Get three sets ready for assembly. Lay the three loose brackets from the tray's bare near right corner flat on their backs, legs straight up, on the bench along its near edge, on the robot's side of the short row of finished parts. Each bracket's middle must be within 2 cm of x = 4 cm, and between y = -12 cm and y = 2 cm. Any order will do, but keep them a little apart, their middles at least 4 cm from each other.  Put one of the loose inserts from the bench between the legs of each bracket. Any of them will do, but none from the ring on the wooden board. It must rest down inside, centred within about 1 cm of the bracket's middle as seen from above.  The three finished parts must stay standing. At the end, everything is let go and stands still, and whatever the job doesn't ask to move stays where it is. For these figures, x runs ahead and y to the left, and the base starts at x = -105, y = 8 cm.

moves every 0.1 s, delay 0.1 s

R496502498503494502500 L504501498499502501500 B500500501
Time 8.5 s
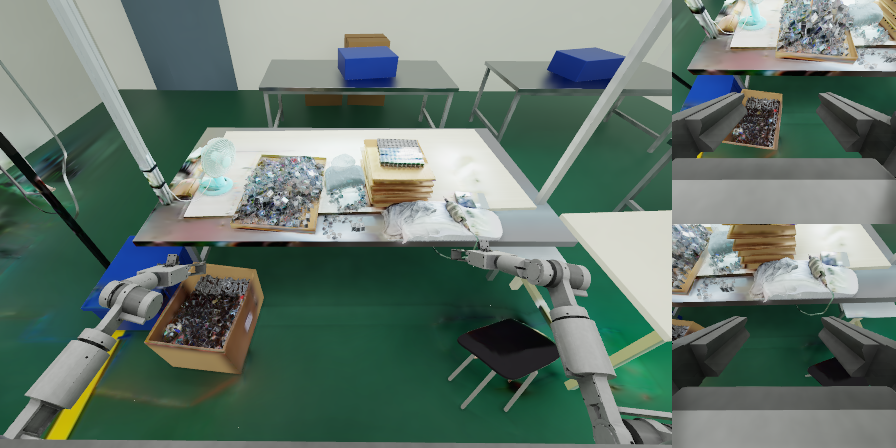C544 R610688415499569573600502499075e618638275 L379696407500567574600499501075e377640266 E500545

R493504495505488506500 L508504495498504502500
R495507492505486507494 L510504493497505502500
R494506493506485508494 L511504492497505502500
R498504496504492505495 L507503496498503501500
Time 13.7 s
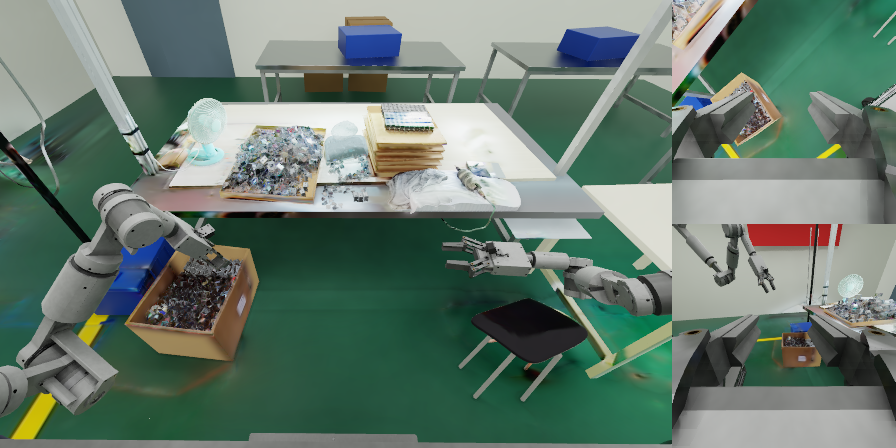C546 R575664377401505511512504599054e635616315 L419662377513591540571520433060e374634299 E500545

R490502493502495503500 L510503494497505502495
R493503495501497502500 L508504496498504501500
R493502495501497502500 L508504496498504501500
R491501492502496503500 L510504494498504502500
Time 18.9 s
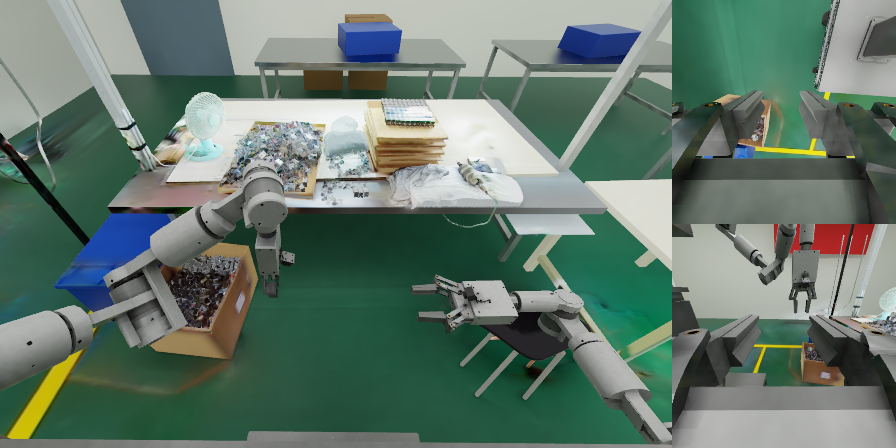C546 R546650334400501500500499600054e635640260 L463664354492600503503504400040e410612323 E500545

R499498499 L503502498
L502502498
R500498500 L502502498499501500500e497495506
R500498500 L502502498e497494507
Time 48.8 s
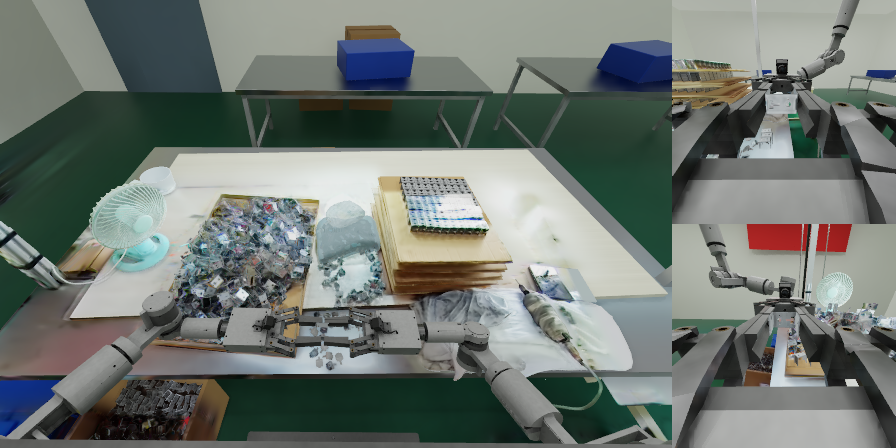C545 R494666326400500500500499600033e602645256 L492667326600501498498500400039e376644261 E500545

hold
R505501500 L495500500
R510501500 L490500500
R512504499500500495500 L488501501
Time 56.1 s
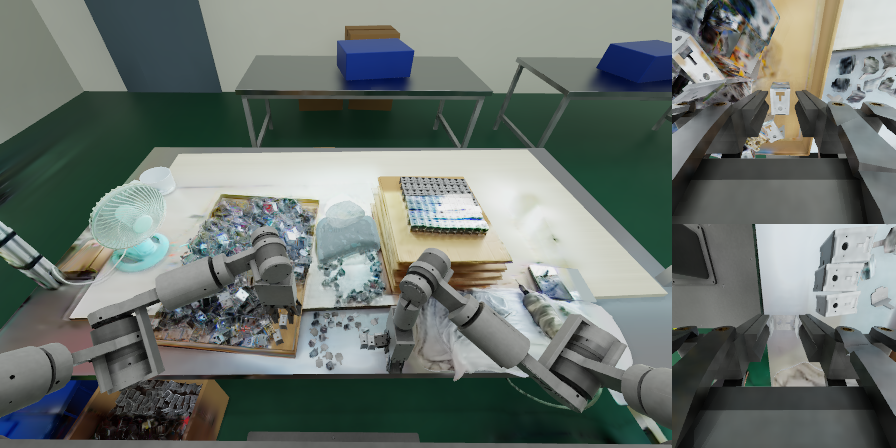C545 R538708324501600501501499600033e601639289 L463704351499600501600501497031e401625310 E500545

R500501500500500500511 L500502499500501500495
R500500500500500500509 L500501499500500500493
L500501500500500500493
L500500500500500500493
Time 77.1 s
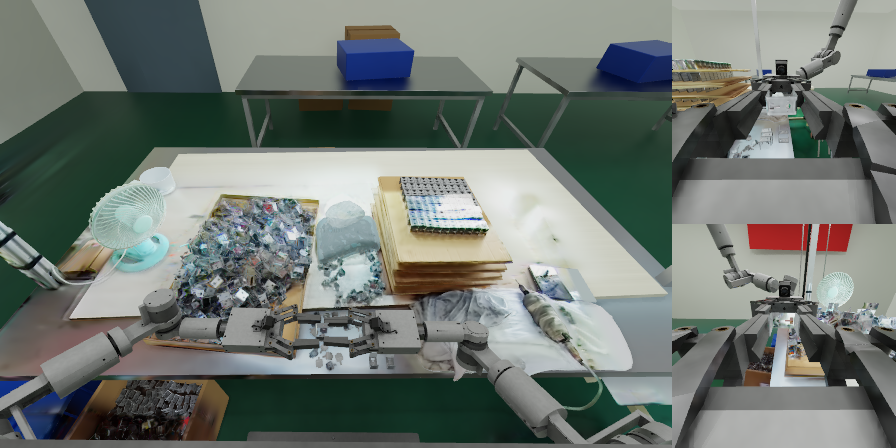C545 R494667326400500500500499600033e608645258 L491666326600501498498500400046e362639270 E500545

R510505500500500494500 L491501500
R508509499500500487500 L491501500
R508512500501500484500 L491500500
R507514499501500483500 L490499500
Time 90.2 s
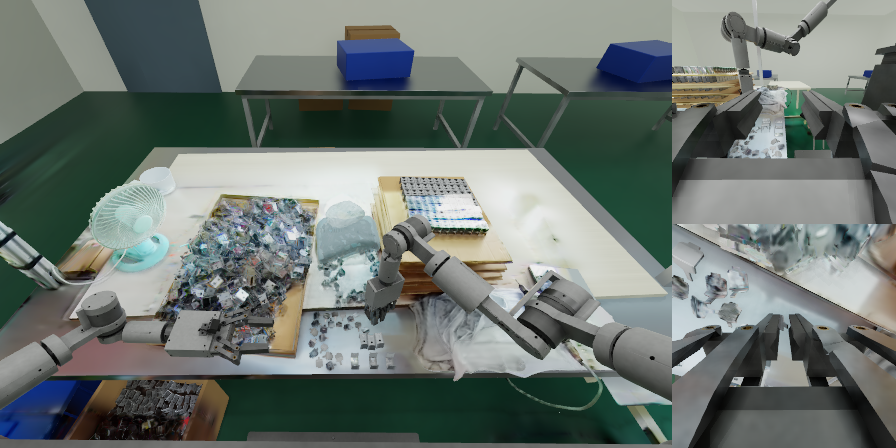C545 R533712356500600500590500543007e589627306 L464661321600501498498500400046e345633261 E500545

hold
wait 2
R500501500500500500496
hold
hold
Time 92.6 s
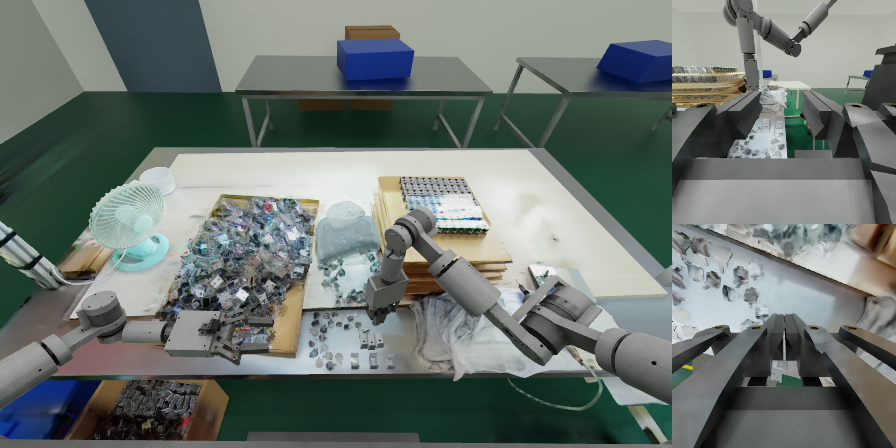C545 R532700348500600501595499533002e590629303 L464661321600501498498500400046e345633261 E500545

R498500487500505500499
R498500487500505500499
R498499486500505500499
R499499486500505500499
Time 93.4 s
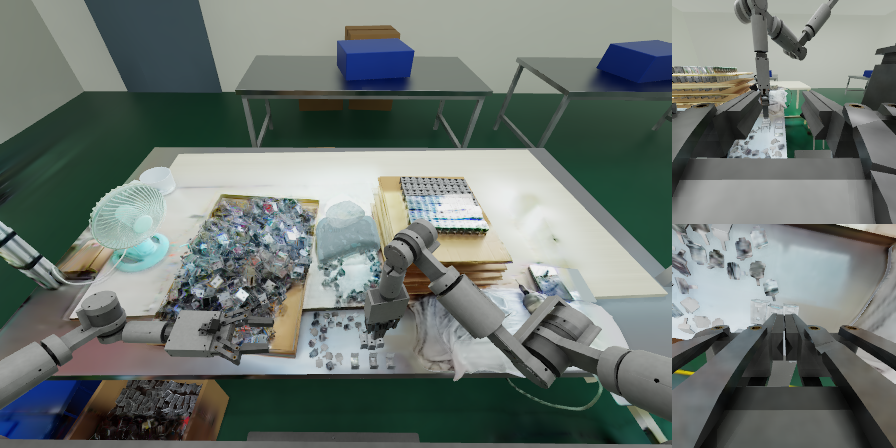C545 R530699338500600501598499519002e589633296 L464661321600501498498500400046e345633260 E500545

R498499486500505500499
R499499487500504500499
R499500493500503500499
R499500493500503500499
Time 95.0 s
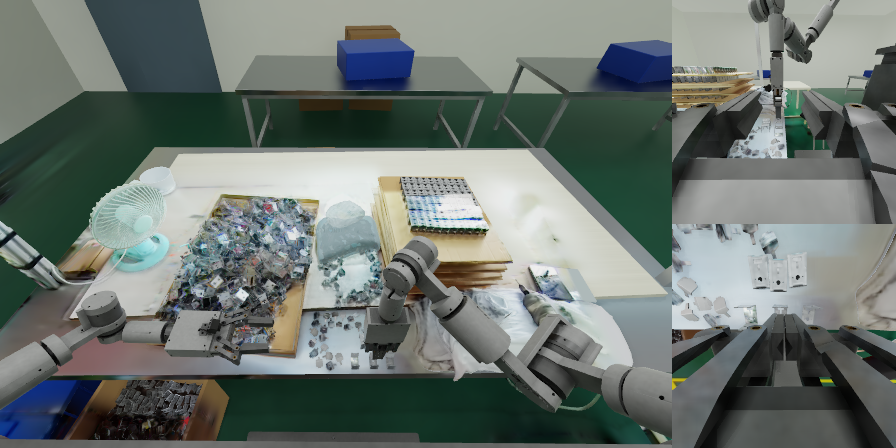C545 R529700325501600500600499501001e589637289 L464661321600501498498500400046e345633261 E500545

R499502498
hold
R500502500
R500503500
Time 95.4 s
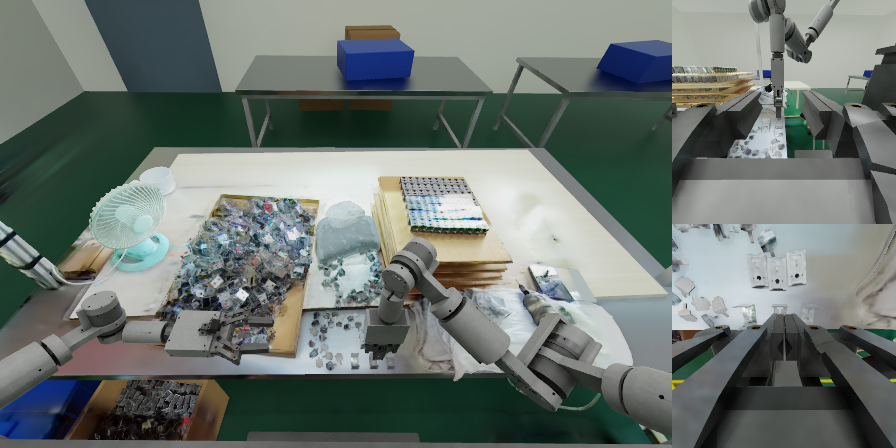C545 R529700324501600501600499500001e589637289 L464661321600501498498500400046e345633261 E500545

R500504500
R500504500e506500504
R500503500e506500505
R501503501
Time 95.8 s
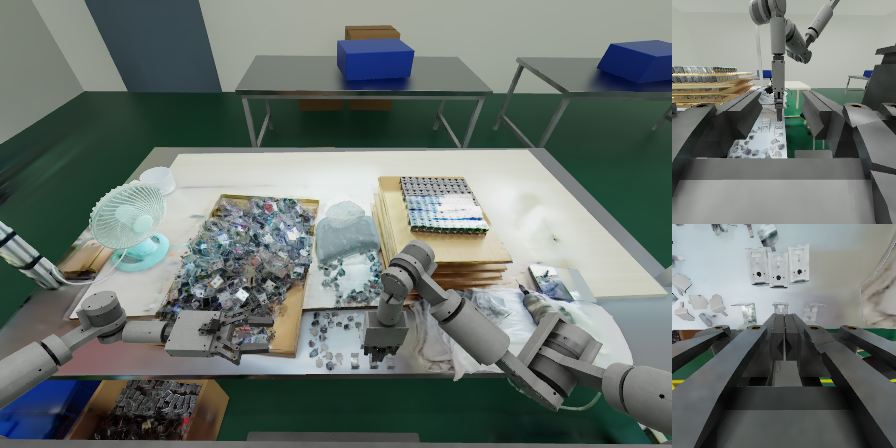C545 R529702324501600500600499500001e590637289 L464661321600501498498500400046e345633261 E500545

R500504500
R500503500
hold
hold
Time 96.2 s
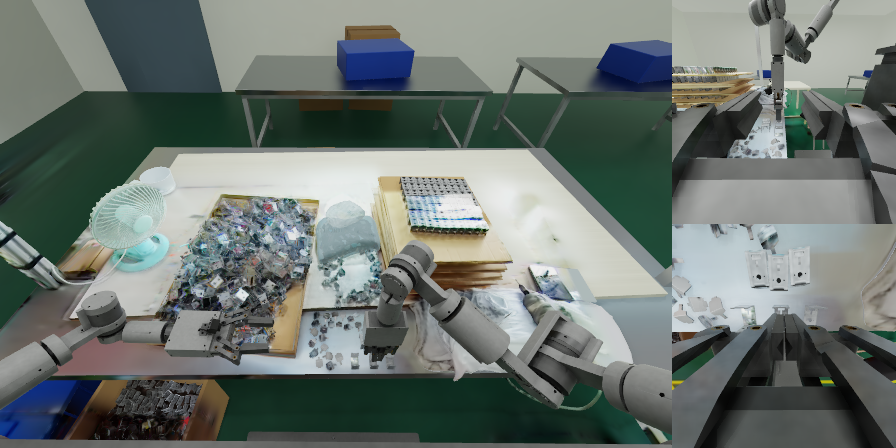C545 R528702324501600501600499500001e590637290 L464661321600501498498500400046e345633261 E500545

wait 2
R502503500500499500506
R503506501
R503507501
R502507500
R501507500
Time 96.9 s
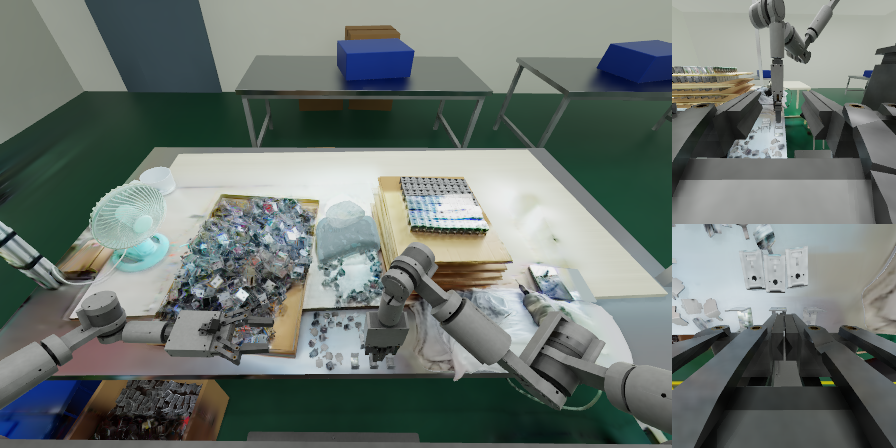C545 R529705325501600501600499500001e591637289 L464661321600501498498500400046e345633261 E500545

R500507500
R500508500
R500508500
R500507500
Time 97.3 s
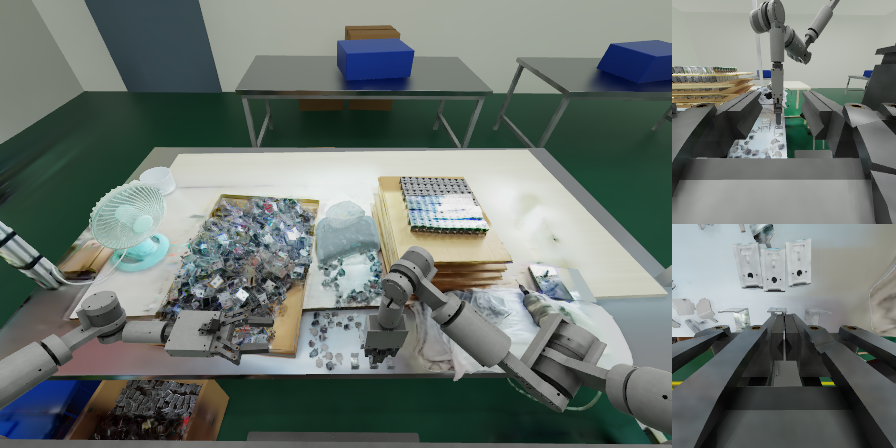C545 R529708325501600501600499500001e592638288 L464661321600501498498500400046e345633261 E500545

R500507500
R500508500
R500508500e505500503
R500504500e504500504
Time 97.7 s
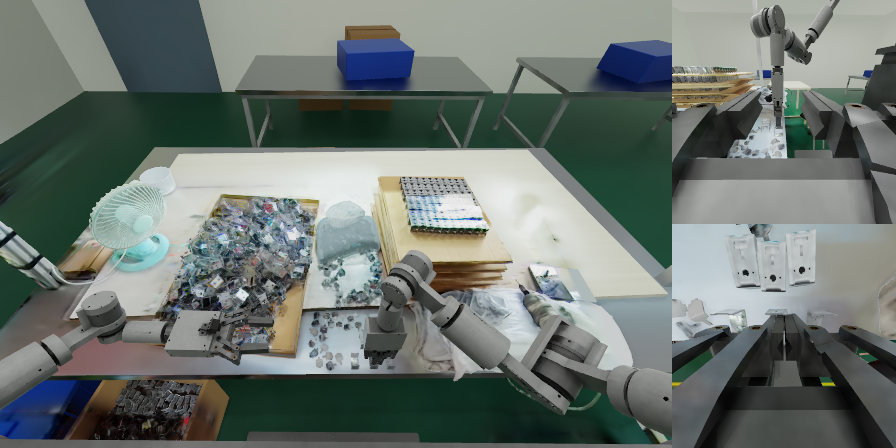C545 R529711325501600501600499501002e592638288 L464661321600501498498500400046e345633261 E500545

hold
R500500500500499500516
R500500500500499500516
R500500500500500500512
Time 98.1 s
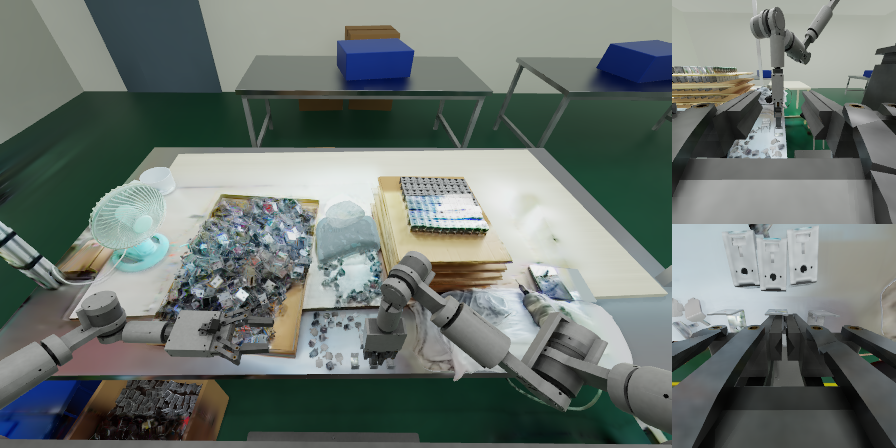C545 R529711325501600501600499501014e593638289 L464661321600501498498500400046e345633261 E500545

hold
hold
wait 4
R500495499
R500490499
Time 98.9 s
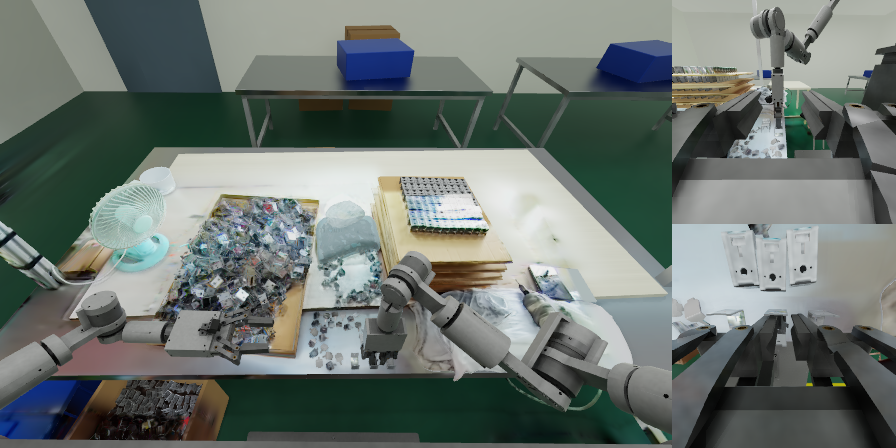C545 R529711325501600501600499501016e593638289 L464661321600501498498500400046e345633261 E500545

R500488500
R500487500
R500487501
R500487501
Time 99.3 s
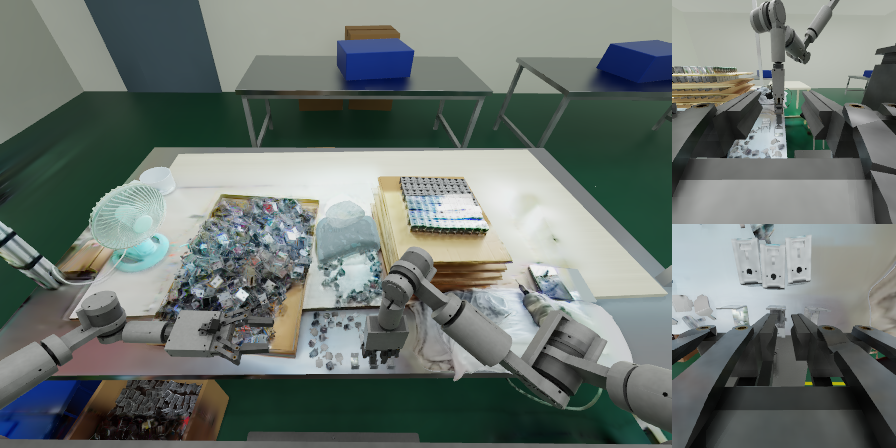C545 R530706324501600501600499502016e592637290 L464661321600501498498500400046e345633261 E500545

R497489503500496500500
R494492505500491500500
R492496507500487500500
R491498509500486500500
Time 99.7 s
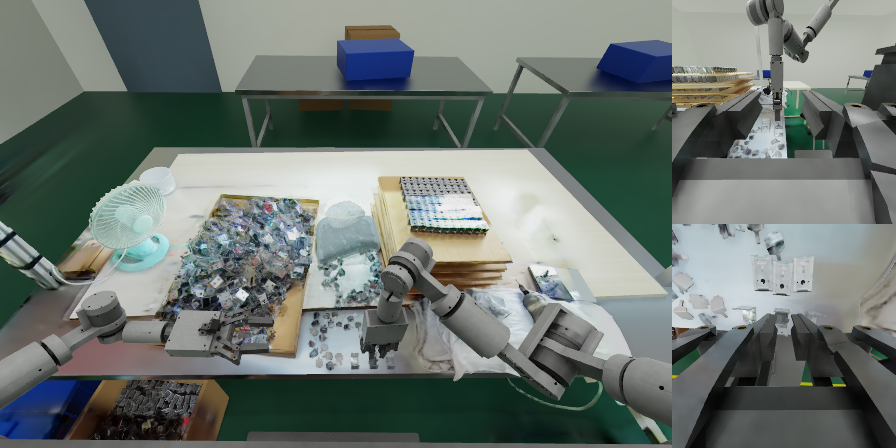C545 R528702326501600501599499513016e591635294 L464661321600501498498500400046e345633261 E500545

R490499510500485500500
R490499509500485500500
R490500509500485500506
R490500510500485500506
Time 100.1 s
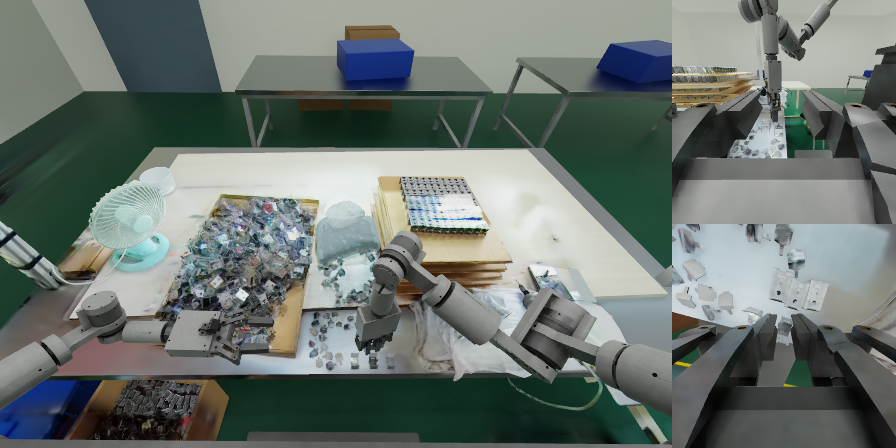C545 R524702330501600500594499535017e589632299 L464661321600501498498500400046e345633261 E500545

R490499510500485500506
R490499510500485500500
R490500509500485500500
R490500509500485500500
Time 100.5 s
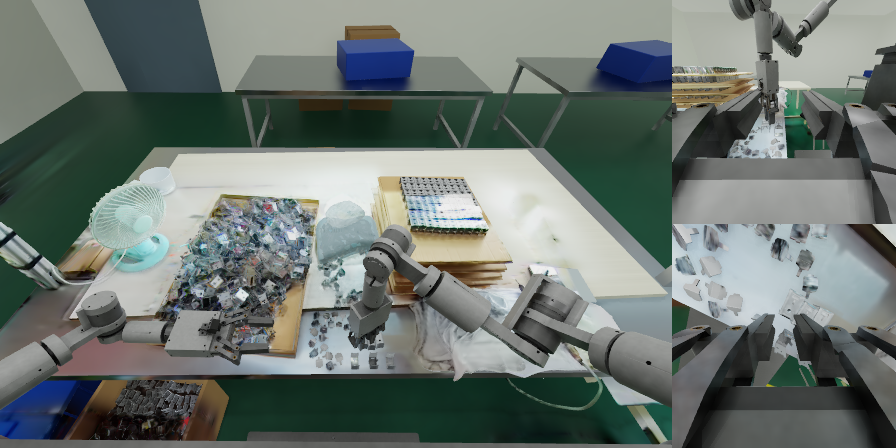C545 R521702334501600500585499553021e587629304 L464661321600501498498500400046e345633261 E500545

R490499509500485500500
R490499510501485500500
R490500509500485500505
R490500509500485500505
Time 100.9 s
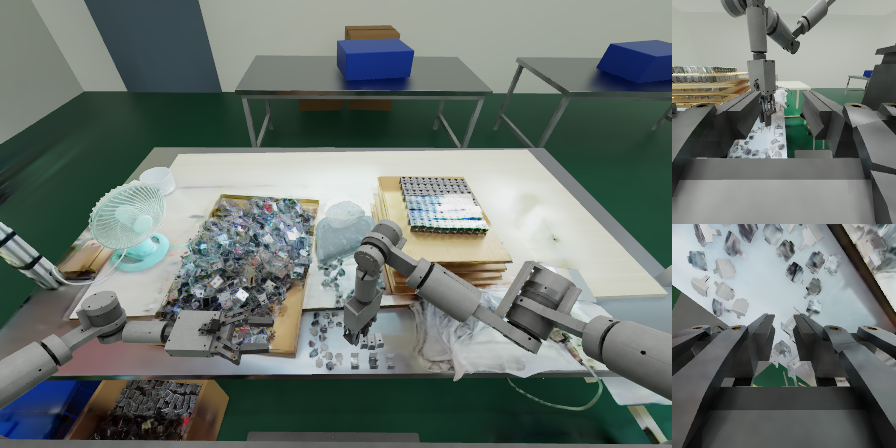C545 R517702338501600501570499571022e584625308 L464661321600501498498500400046e345633261 E500545

R490499510500485500506
R490499510500485500500
R490499509500485500500
R490499509500485500500
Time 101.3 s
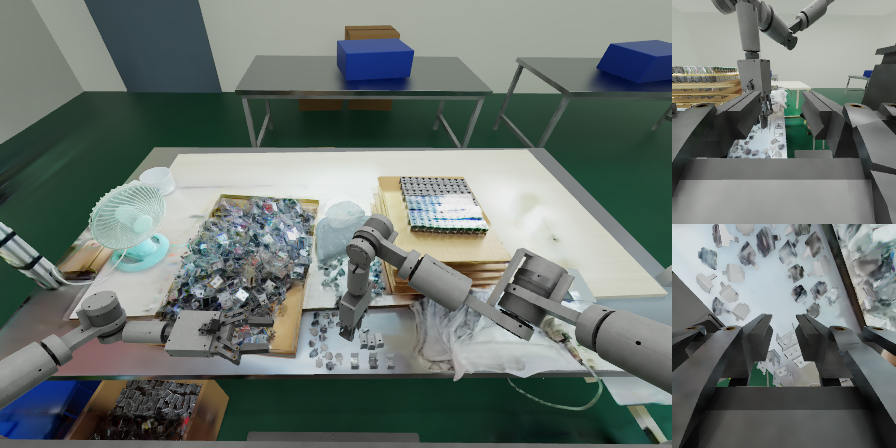C545 R513701342501600501552499586027e580621311 L464661321600501498498500400046e345633261 E500545

R490500509500486501500
R490500509500486501500
R494500506500491500500
R494499505501493500505e491498498
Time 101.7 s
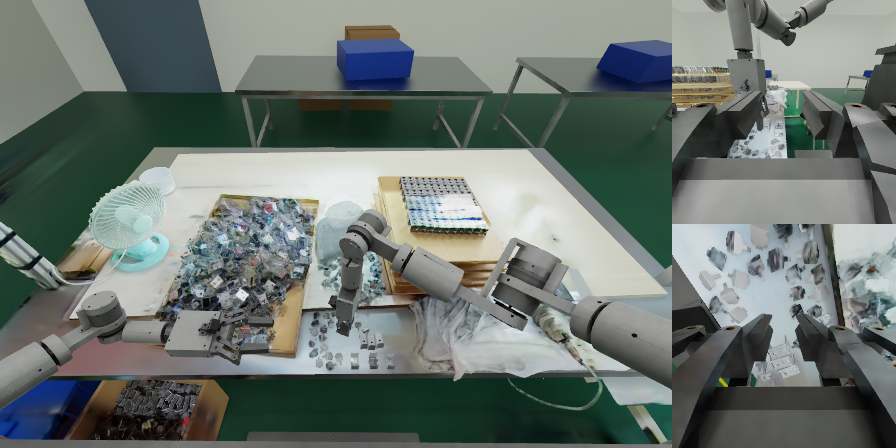C545 R509701345501600500532499595027e576617314 L464661321600501498498500400046e345633261 E500545

R494500505500490500505e490498497
R494500505500491500500
R494500505500492500500
R494500505500491500500
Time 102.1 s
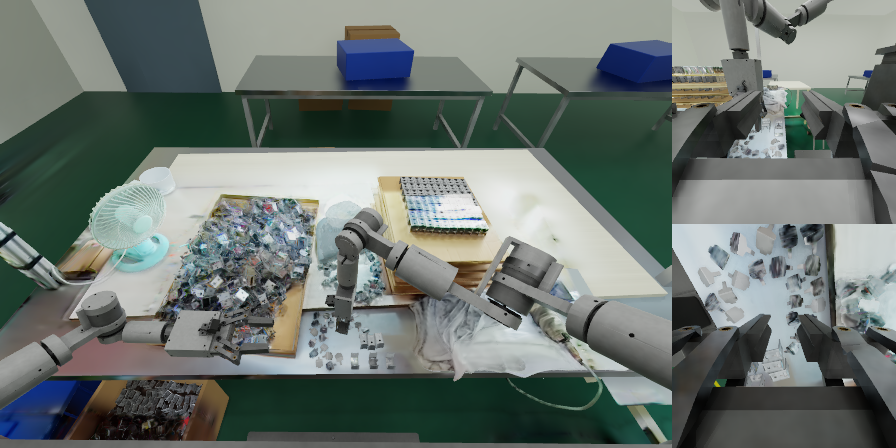C545 R506701347501600501518499598030e573616314 L464661321600501498498500400046e345633261 E500545

R495500505500492500500
R496500504500493500500
R497500503500496500500
R498502502
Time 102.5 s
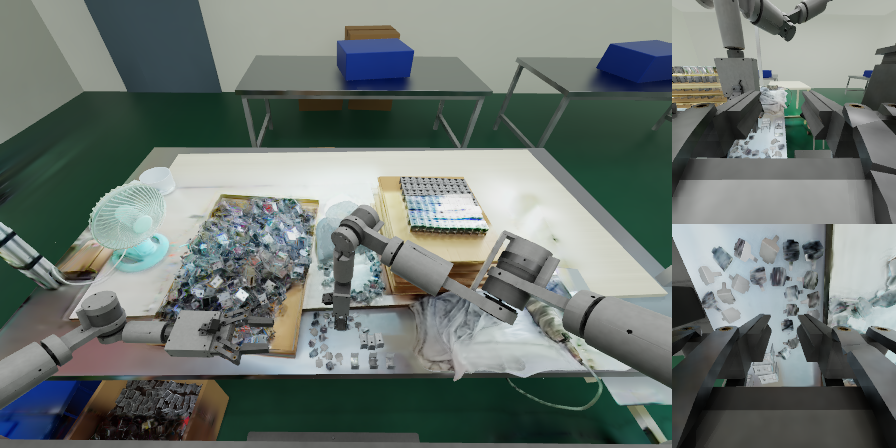C545 R505701349501600501509499600030e571614314 L464661321600501498498500400046e345633261 E500545

R498503501500498500500e494502494
R498503501500497500500e494502494
R498503501
R499503501500498500500
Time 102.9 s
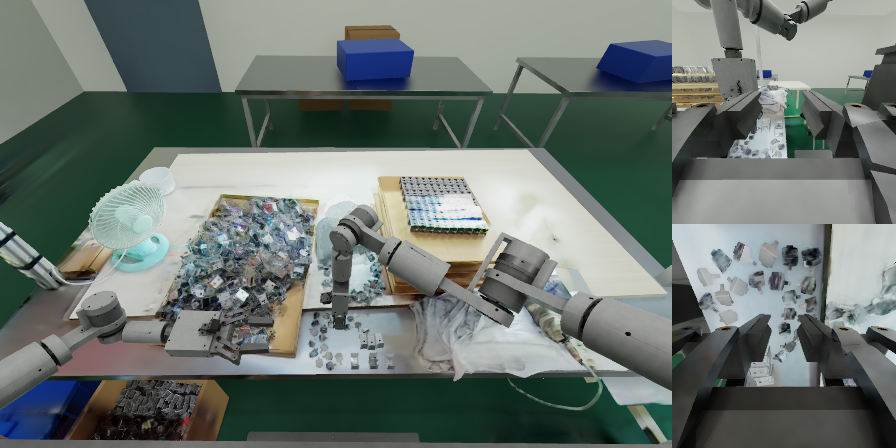C545 R504702350500600501506499600030e570614313 L464661321600501498498500400046e345633261 E500545

R499503501
R499503501
R499504500
R500504500
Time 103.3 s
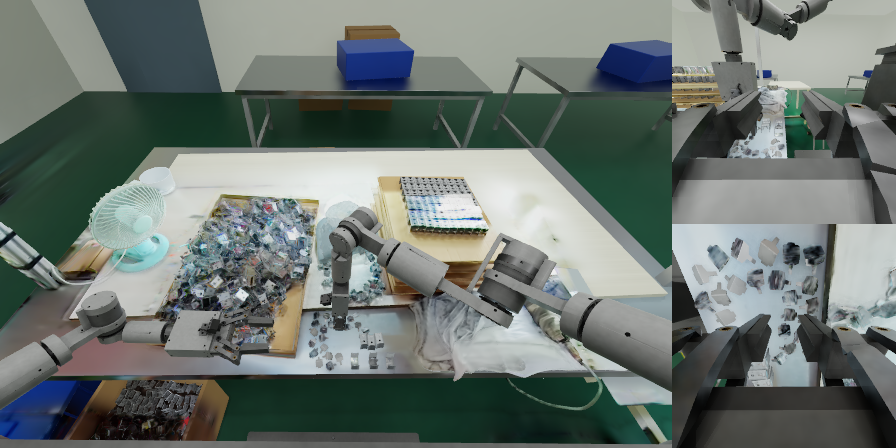C545 R504704350500600501505499600030e569614313 L464661321600501498498500400046e345633261 E500545

R500503500
R500503500
R500504500
R500504500e496503494
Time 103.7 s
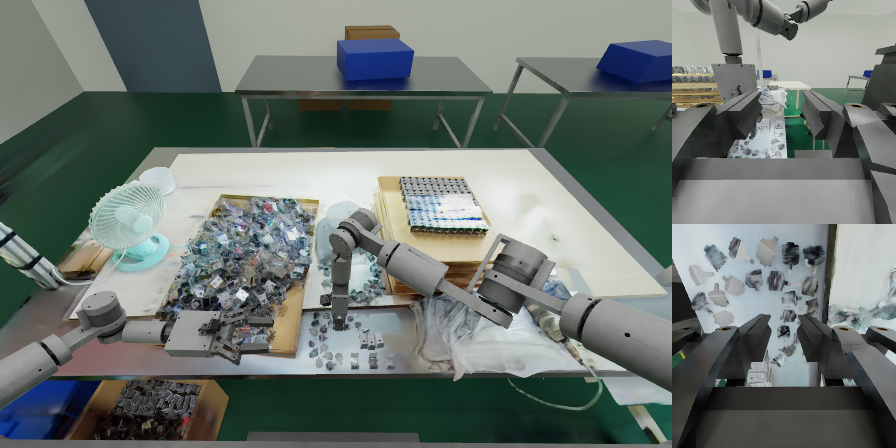C545 R503705350500600501505499600030e569614313 L464661321600501498498500400046e345633261 E500545

R500503500e496503494
R500502499
hold
hold
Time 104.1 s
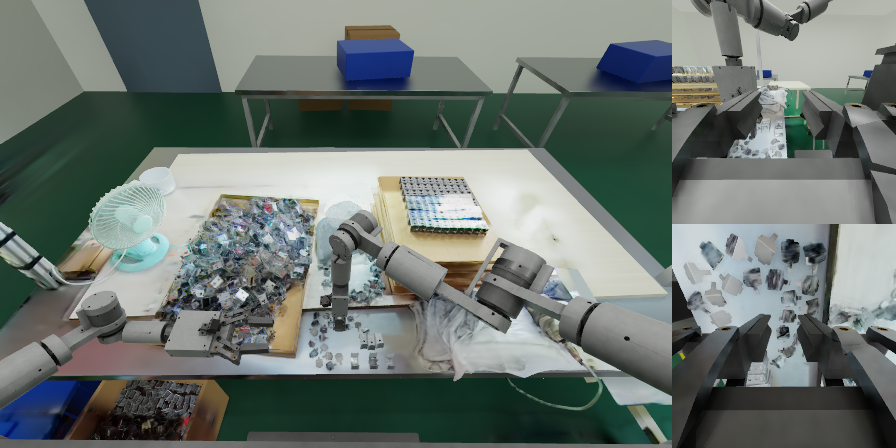C545 R504706350501600501504499600030e568614311 L464661321600501498498500400046e345633261 E500545

hold
R499503499500498500483
R499506499500498500483
R499508499500498500488
R499508498
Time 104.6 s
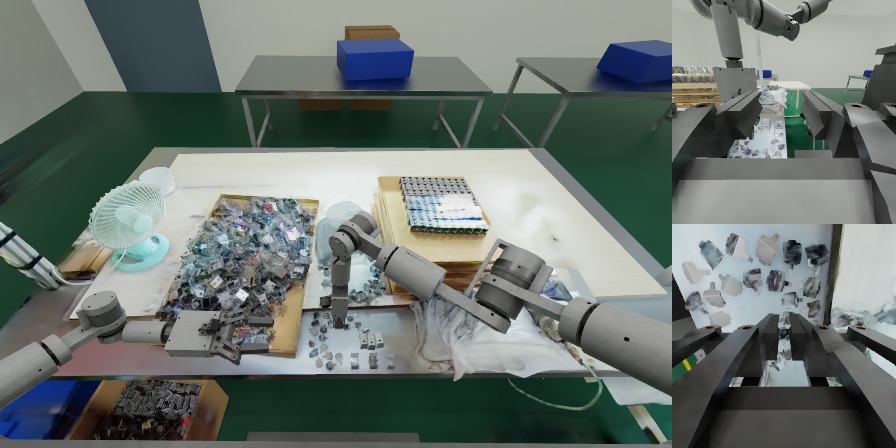C545 R503707350500600501502499600011e567615311 L464661321600501498498500400046e345633261 E500545

R500507499
R500506500
R500506500
R500506499
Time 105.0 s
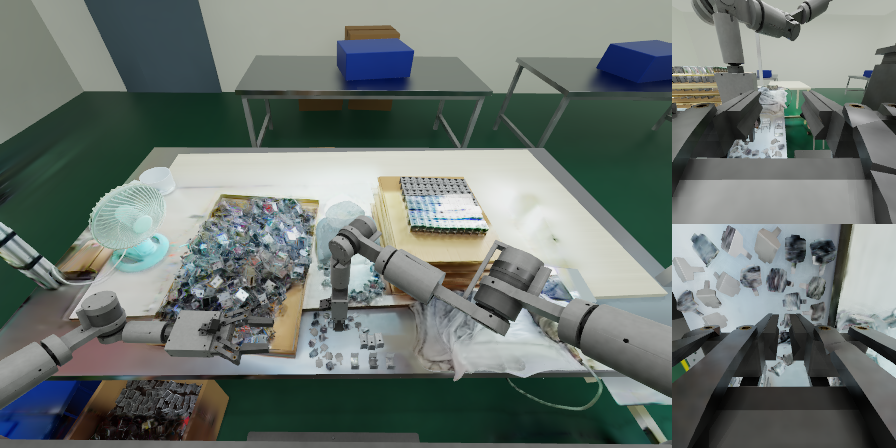C545 R503710350500600501501499600012e567615310 L464661321600501498498500400046e345633261 E500545

R500506500
R500506500
R500503500500500500495
R500501500500500500495
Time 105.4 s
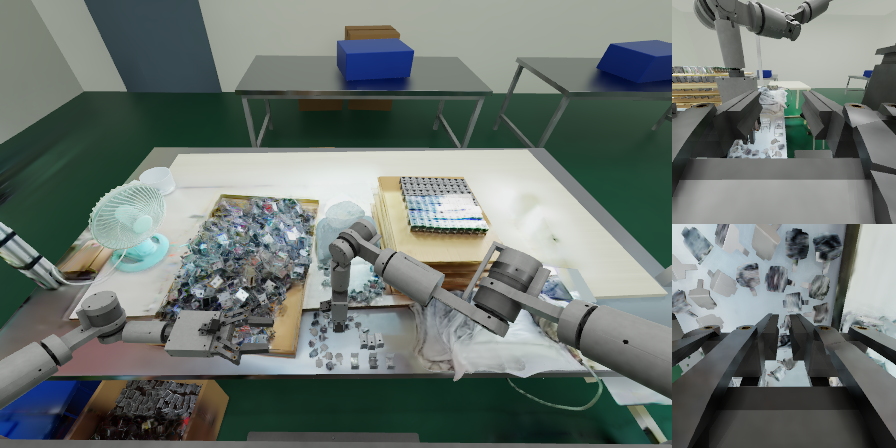C545 R503712350500600501501499600011e566615310 L464661321600501498498500400046e345633261 E500545

hold
hold
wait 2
R500500500500500500496
hold
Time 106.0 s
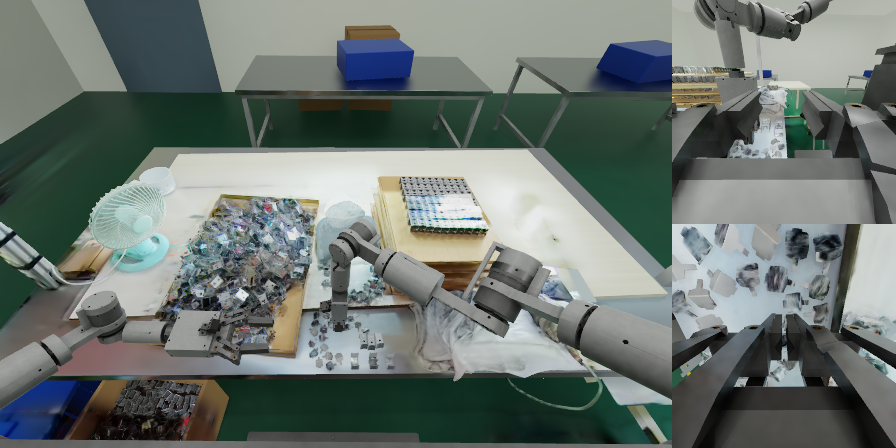C545 R503712350500600501501499600003e566615310 L464661321600501498498500400046e345633261 E500545

hold
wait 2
R500498500
R500495500
R499492500
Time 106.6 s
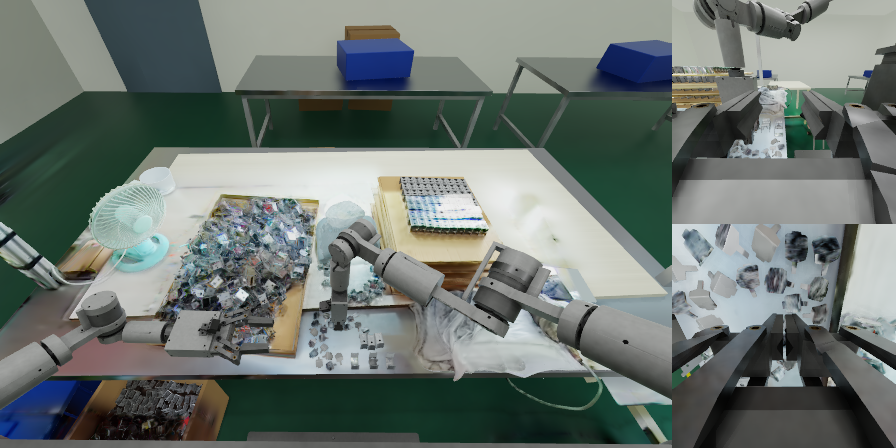C545 R503711350500600501501499600002e567615310 L464661321600501498498500400046e345633261 E500545

R500490500
R500488500
R500487500e499501498
R500487500e499501498
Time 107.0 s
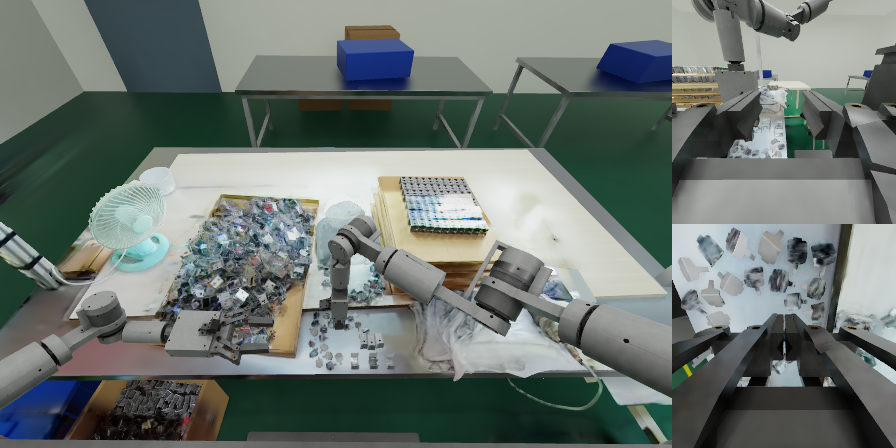C545 R503707350500600501501499600001e567615310 L464661321600501498498500400046e345633261 E500545

R500488499
R501489497500503500499
R502490495500506500499
R503493493500512500499
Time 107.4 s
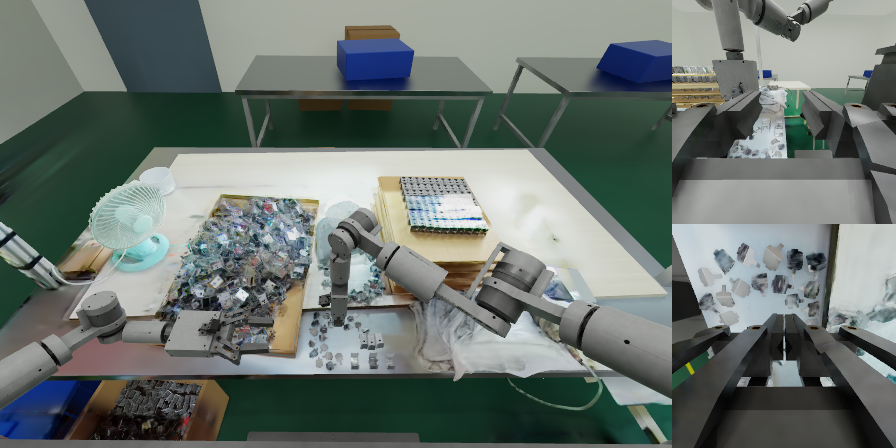C545 R503702348500600501505499600001e568616310 L464661321600501498498500400046e345633261 E500545

R503496493500517500499
R504498491500518500499
R504499490500518500499
R504500489500519500499
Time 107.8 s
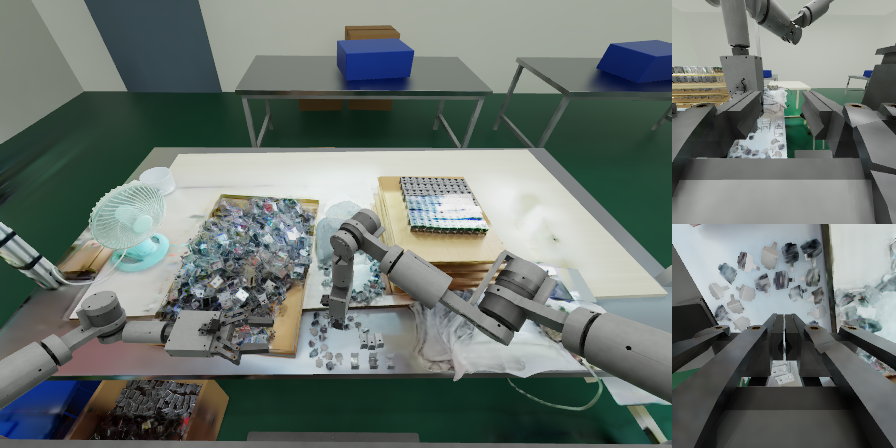C545 R505700345500600501532499595001e570619307 L464661321600501498498500400046e345633261 E500545

R504499489500519500499
R504499488500518500499
R504499489500518500499
R504500489500519500499
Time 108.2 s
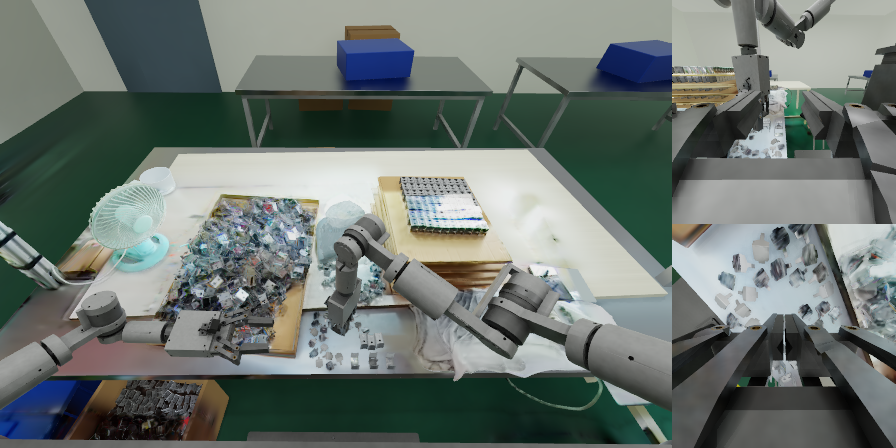C545 R506700341501600502555498584001e571622303 L464661321600501498498500400046e345633261 E500545

R504500489500519500499
R504500489500518500499
R504499489500518500499
R504499488500519500499e506506496
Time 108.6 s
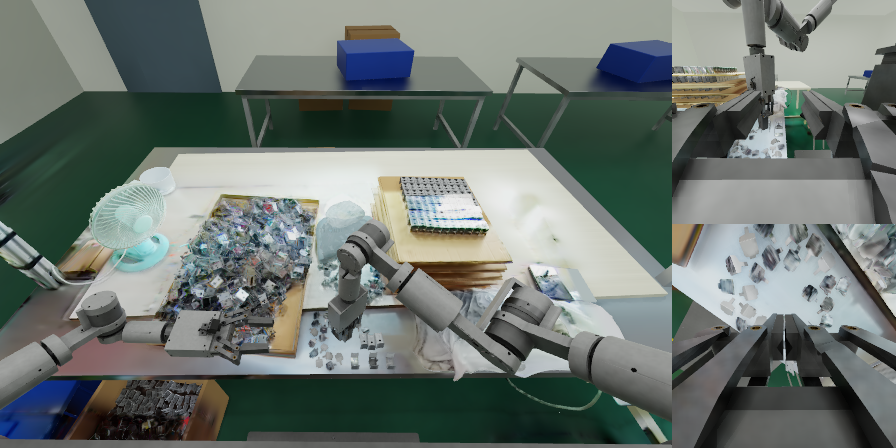C545 R508700336501600502579498562001e572626299 L464661321600501498498500400046e345633260 E500545

R504499488500519500499e507505497
R504499490500518500499
R504499490500517500499
R503500494500510500499
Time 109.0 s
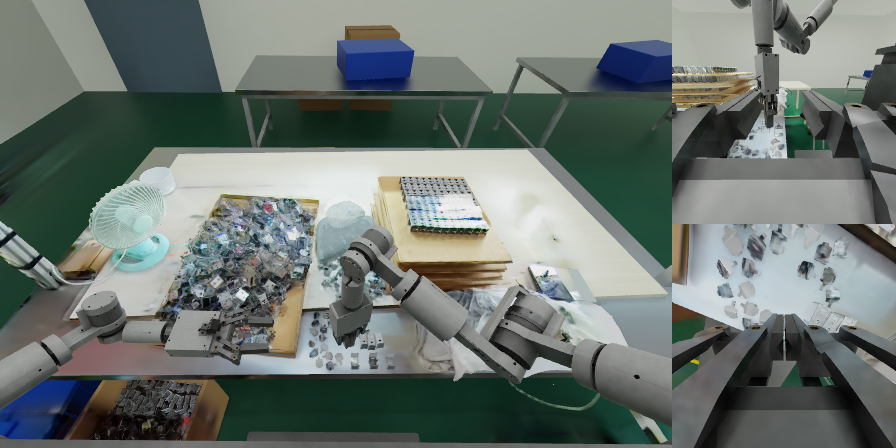C545 R510699331501600502593499537001e573628296 L464661321600501498498500400046e345633260 E500545

R502500494500509500499
R502500493500513500499e505503499
R502500492499512501499e506503501
R503499494500510500499
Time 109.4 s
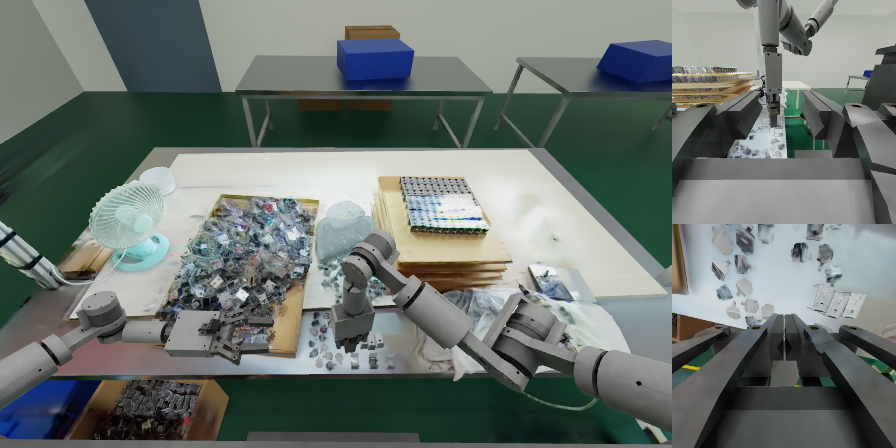C545 R510699329501600501597499524001e574630294 L464661321600501498498500400046e345633260 E500545

R502499496500511500499
R502500495500510500499
R501500495500508500499
R501502496500506500499e506501504
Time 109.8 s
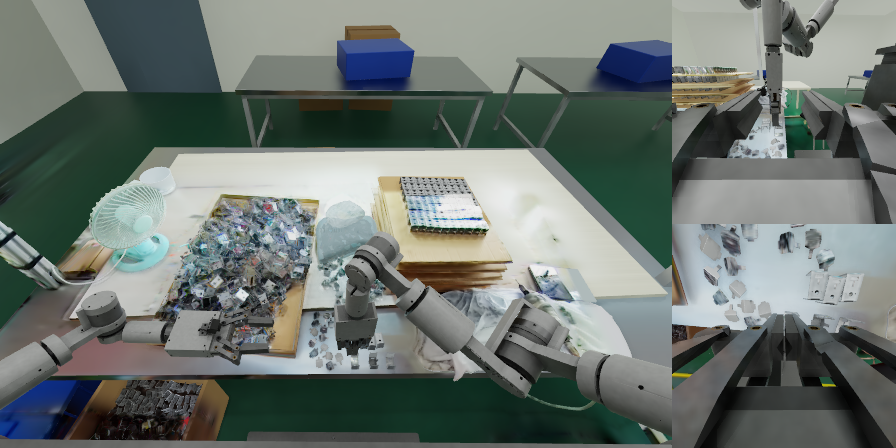C545 R512699326501600501600499508001e575631292 L464661321600501498498500400046e345633260 E500545

R501503497500505500499e508500507
R502503499500503500499
R501503499500503500499
R501503498500503500499
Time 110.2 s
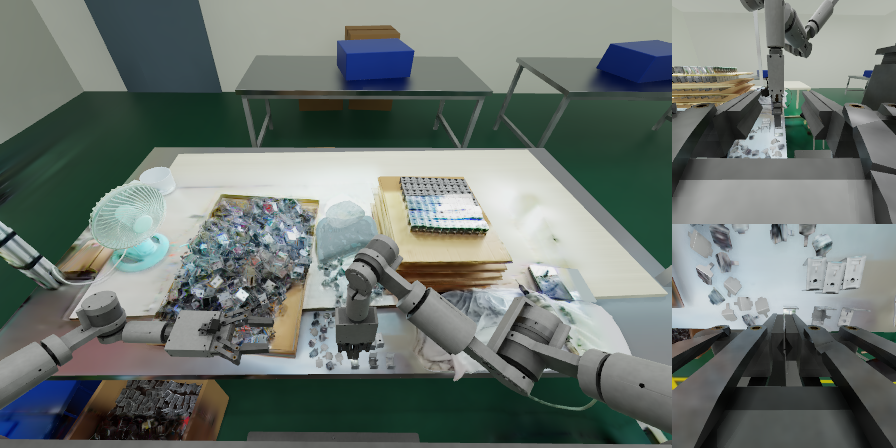C545 R512700325501600500600499501001e576631293 L464661321600501498498500400046e345633260 E500545

R500502499
R500502499e505499507
R500502500e506499509
R500503502
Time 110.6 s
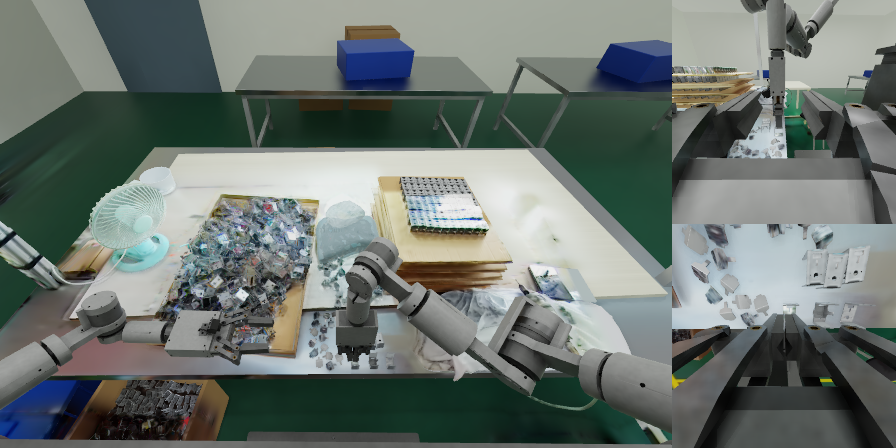C545 R512701324501600500600499500001e577631293 L464661321600501498498500400046e345633261 E500545

R500503501
R500503500
R500503500
R500504500e505499507
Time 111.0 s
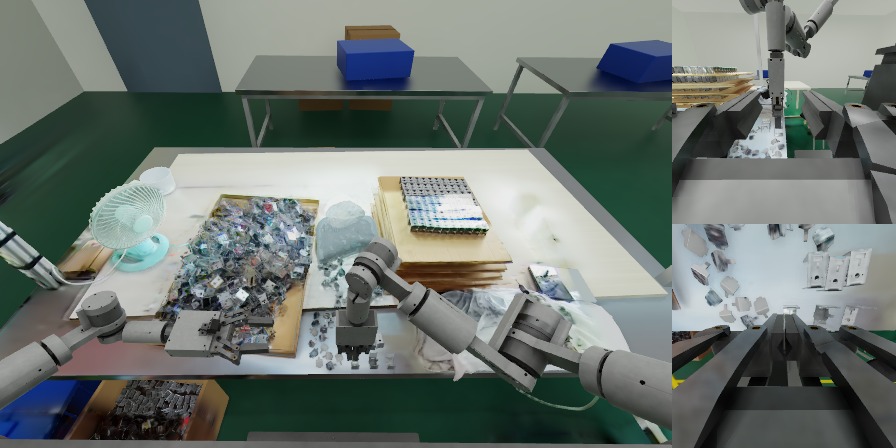C545 R512702325501600500600499500001e578631294 L464661321600501498498500400046e345633261 E500545

R500503500e505498508
hold
hold
hold
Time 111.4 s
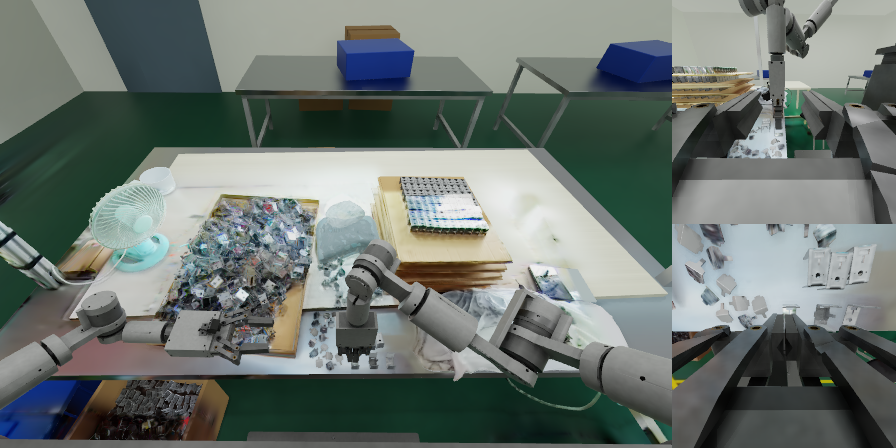C545 R512703324501600500600499500001e579631296 L464661321600501498498500400046e345633261 E500545

hold
R500504501500500500506
R500507501
R500508500
R500509500
R500509500
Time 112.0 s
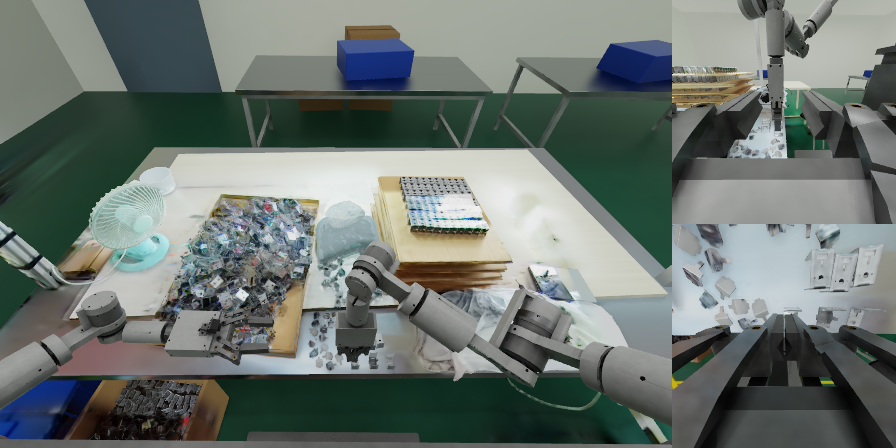C545 R512705325500600500600500500001e579631296 L464661321600501498498500400046e345633261 E500545

R500508500e505500505
R500508500e505499506
R501508501
R500508500
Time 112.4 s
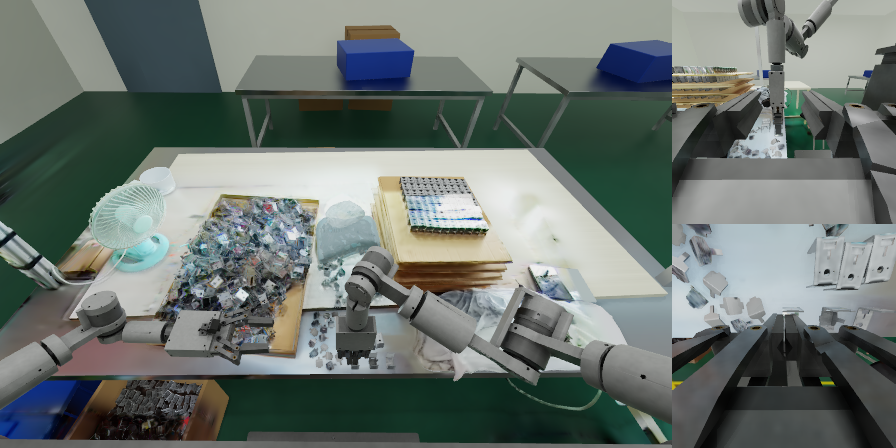C545 R512709325501600500600499500001e580631296 L464661321600501498498500400046e345633261 E500545

R500508500
R500505500
R500502500
R500501500500500500516
